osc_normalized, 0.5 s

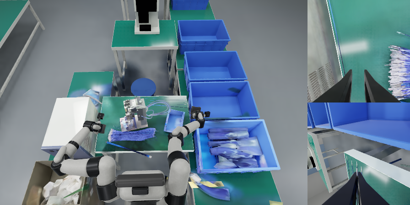R 599 -393 68, 79 -6 -60, -60 9 -80, 1. L 441 342 65, 33 2 -94, -18 -98 -9, 16. Camera -90 -46 1288, 53 -2 -85, -3 -100 0

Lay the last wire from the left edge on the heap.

[0.000, 0.000, 0.000, 0.000, 0.000, 0.000, 1.00, 0.104, 0.167, -0.099, -0.031, 0.031, 0.186, 0.62]
